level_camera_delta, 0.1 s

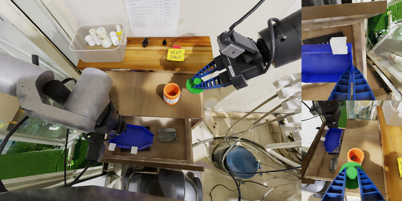R 110 344 206, -77 64 -5, -6 0 100, 22. L -197 494 98, -18 98 -2, -98 -17 14, 3. Camera 444, -8 91 40, 100 9 0

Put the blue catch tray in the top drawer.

R500500500500500500478 L502529500500499498497
